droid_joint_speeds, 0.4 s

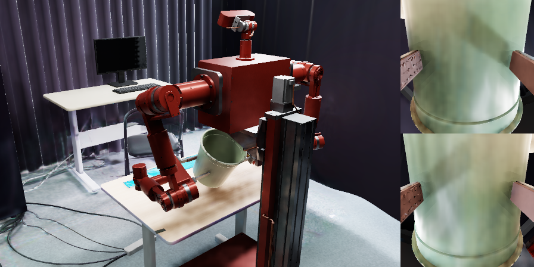R joints 93 -87 -65 -64 80 113 35, 211 -159 161, 1 100 -1, -87 0 -49, 89. L joints -71 -96 105 -100 -81 77 -54, 210 29 162, 0 -100 -1, 87 -1 49, 90. Camera -899 972 845, 72 -61 -34, -65 -76 0

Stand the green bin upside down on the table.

[0.15, 0.05, -0.08, 0.10, 0.06, -0.06, -1.22, 0.05, -0.15, -0.01, -0.01, 0.09, -0.01, -0.01, 1.24, 0.04]
